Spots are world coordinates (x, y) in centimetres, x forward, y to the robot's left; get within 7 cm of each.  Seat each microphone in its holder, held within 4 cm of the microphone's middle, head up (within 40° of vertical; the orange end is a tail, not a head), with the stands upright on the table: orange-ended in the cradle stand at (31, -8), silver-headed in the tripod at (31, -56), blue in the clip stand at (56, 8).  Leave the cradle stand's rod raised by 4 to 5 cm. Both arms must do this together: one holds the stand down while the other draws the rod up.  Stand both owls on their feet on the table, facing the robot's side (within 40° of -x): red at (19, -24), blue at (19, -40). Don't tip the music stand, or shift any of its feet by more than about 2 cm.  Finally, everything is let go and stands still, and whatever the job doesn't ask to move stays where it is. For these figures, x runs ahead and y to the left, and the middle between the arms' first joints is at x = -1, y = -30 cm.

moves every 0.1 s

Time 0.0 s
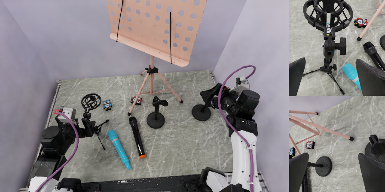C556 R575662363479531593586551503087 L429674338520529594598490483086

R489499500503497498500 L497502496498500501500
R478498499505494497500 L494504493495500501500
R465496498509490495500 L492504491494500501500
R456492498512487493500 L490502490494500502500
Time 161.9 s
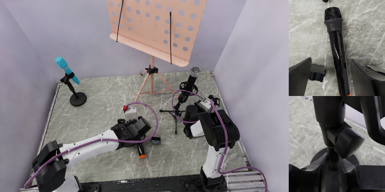C556 R587713377571512570570503429016 L482704339493573568599498513065

L507519506470494497495
L506517504472494497500
L503514500477495497500
L502512498480496498500
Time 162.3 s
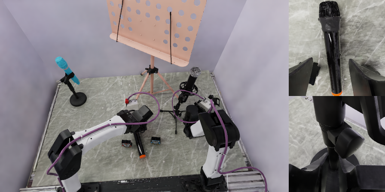C556 R587713377571512570570503429016 L484709343491586550598499519062

L501510497483497498500
L503508500484497497500
L501507501486496497500
L501507502486496498500
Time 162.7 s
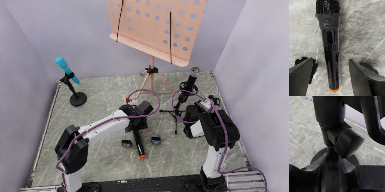C556 R587713377571512570570503429016 L485711344492592539597500522062

L501506502486496498500
L501505502488497498500
L499504499491497498500
L497502497493498499500
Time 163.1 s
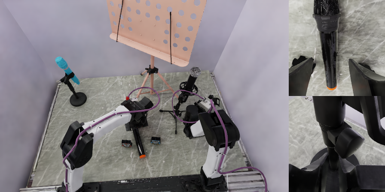C556 R587713377571512570570503429016 L486713344492595531597500525062

L499500498495499499500
L499499499496499498500
L499500500497499498500
hold
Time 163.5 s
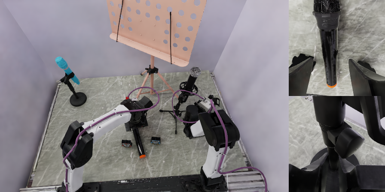C556 R587713377571512570570503429016 L486712344493596529597500525062

hold
hold
hold
hold
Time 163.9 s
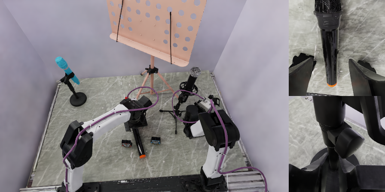C556 R587713377571512570570503429016 L485713344493596527597500526062

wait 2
L500506505
L500513508
L499519507
L498522505501499500500
L498523503
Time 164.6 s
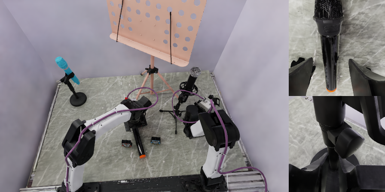C556 R587713377571512570570503429016 L485717345492596527596500527062

L498525503
L499525505
L499524507
L498521506
